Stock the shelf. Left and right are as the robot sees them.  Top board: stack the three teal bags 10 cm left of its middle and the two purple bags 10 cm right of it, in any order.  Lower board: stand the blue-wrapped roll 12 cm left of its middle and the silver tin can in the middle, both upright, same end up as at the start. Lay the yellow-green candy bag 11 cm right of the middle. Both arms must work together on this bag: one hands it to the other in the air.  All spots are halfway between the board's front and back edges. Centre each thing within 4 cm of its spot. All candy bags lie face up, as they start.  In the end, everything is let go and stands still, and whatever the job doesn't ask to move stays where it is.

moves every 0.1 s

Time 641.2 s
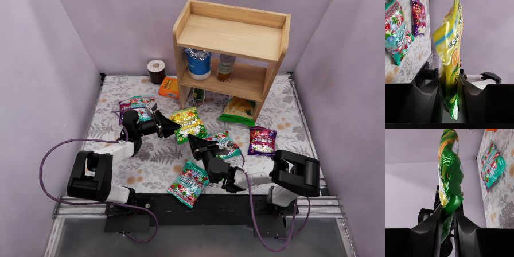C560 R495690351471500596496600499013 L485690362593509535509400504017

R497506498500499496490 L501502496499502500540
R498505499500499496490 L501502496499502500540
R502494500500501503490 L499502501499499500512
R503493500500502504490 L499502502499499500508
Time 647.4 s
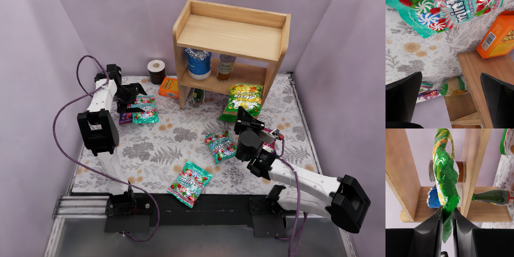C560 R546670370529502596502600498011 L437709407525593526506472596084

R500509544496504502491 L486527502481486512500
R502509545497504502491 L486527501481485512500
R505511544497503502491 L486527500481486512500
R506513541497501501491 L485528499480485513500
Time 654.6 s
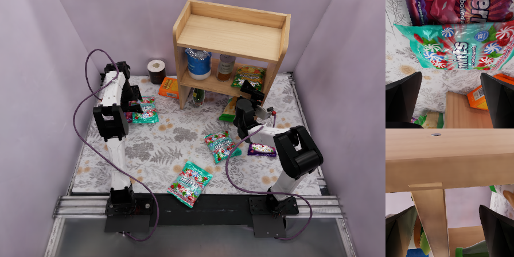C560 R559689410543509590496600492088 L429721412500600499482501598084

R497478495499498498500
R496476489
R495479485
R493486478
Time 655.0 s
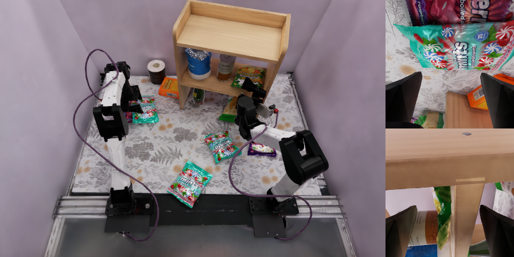C560 R558683408542508590496600493089 L429721412500600499482501598084

R491493472
R493500469
R497505471498501498500
R499506475498502498500
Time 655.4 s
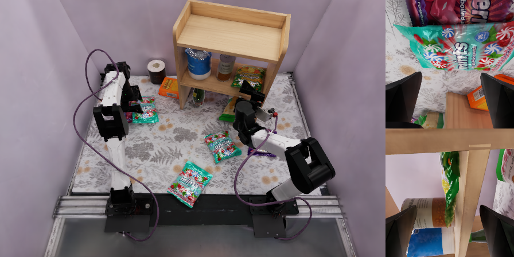C560 R555681401540507591497600493089 L429721412500600499482501598084

R500506479
R501506482
R502505484
R502505484
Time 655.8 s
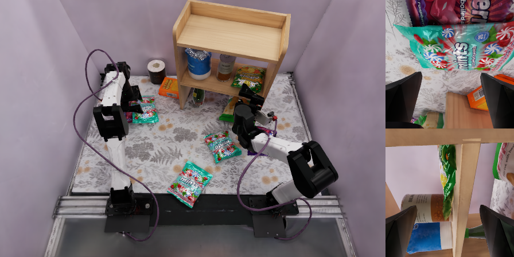C560 R554681397541508591497600493089 L429721412500600499482501598084

R501504484
R500504484
R501504487
R502505490
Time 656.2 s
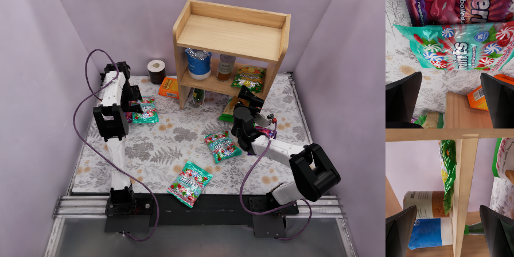C560 R553681395541507591497600493089 L429721412500600499482501598084

R503506492
R503506493
R502505494
R501501497
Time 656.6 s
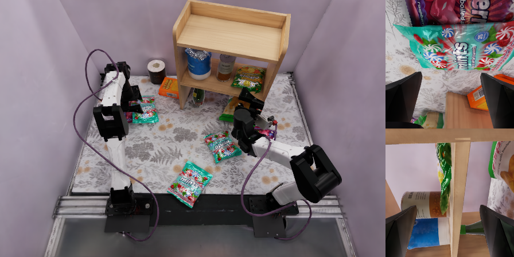C560 R554682393542508591498600492089 L429721412500600499482501598084

hold
hold
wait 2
R497501492 L502512507
R495500484 L504524514
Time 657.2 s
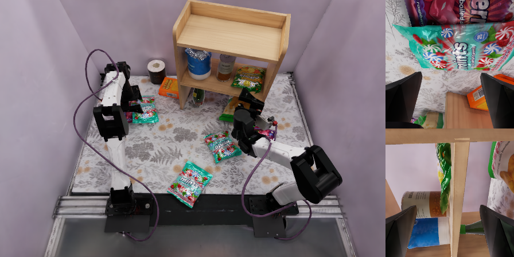C560 R553682392541508591498600492089 L429722412500600499482501598084

R492500471 L504533513
R491498463 L504538509
R495500469 L504527505
R493501476499497495500 L504520505
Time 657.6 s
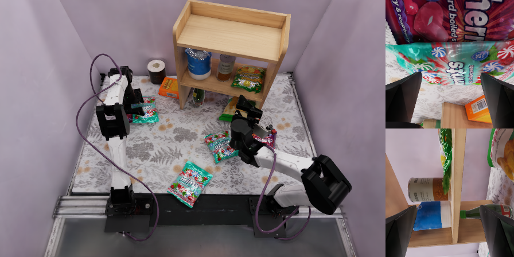C560 R549681381539507592497600494089 L429731414501600498482502598084

R490503482498492491500 L503520503
R485503487497486486500 L507520495499502500500
R480499491499482485500 L510521489497503499500
R477496497500480484496 L517520479495508498500
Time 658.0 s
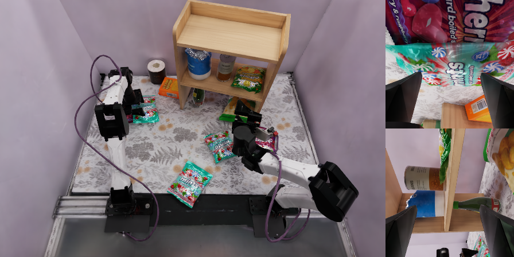C560 R547682376530506595508599491089 L429731414501600501482499598084

R474497499501478483500 L523520471494512497500
R473497501501477482494 L530520459492518497500
R473496501503476482500 L536519449490522497500
R474496501504476482500 L536520444490525498500
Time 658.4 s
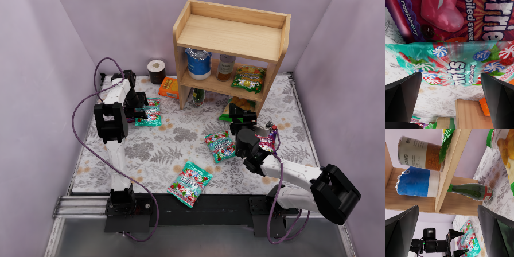C560 R541683376514504599522597493083 L434732410503600503493497600085

R474497501504476483500 L533521443490525499500
R473496500505476483500 L529520445491525500500
R473495499506476483500 L524516450494524501500
R473495498507476483494 L521514451495524501500
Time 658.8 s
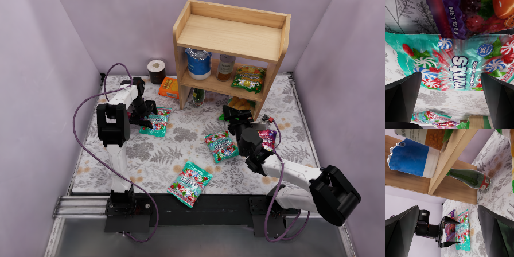C560 R535684376493503600540592500082 L445735396506600498518501598085

R473496498507476483494 L522514451496525501500
R473497497508476483494 L524515450496526501500
R473498497508476483500 L525516450496526501500
R473499497508476483500 L525515449495526502500
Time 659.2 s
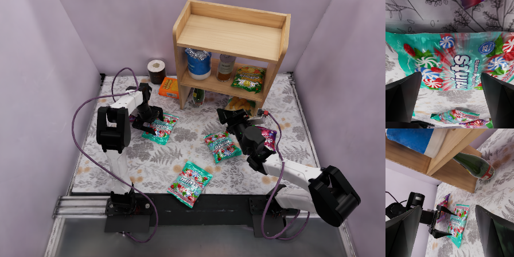C560 R530685375474503597552585512076 L452735386506600499539498592085

R473501497508476483500 L525515449495525502500
R473500497509475484500 L524515449495525502500
R473497498509475484500 L523515448495525502500
R473495498510475485494 L523515448495525502500
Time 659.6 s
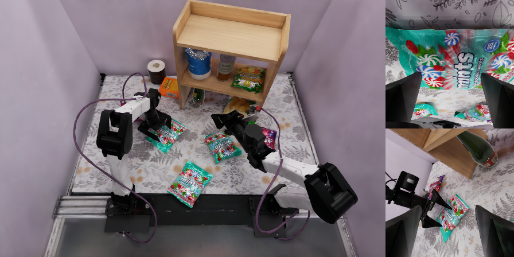C560 R525690374456507590561576524075 L461735376506600499558497581085

R473491498511475486494 L522515448495525502500
R473494497511475485494 L522514448495525502500
R475498497511475485500 L521514449495525502500
R476500497511475485500 L521514449495524502500
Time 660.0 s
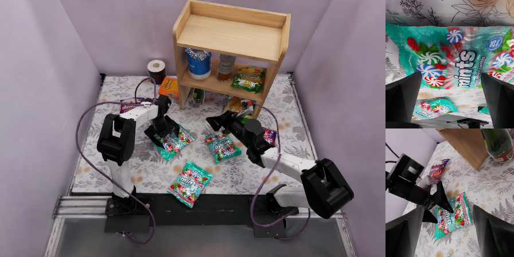C560 R519691372440509579563566541069 L469735365506600499575496566085

R477501497511475485500 L521514449495524502500
R478501497511475485495 L518514452495522502500
R479501497511475486495 L517514455496521502500
R480503497511475486495 L511514462496516502500
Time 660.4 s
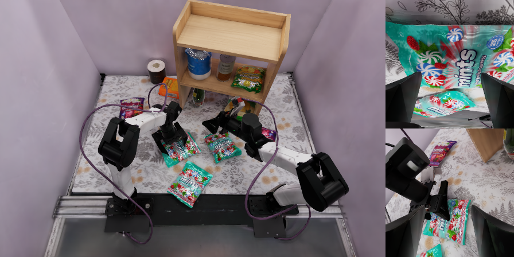C560 R513693371426514566561555557064 L476735355506600498587496548085

R481505496511475487500 L507513467496513502500
R482507496511474487500 L500509477497508503500
R483507496511474488500 L495504484498505503500
R484508497512474488495 L492491490500503504500
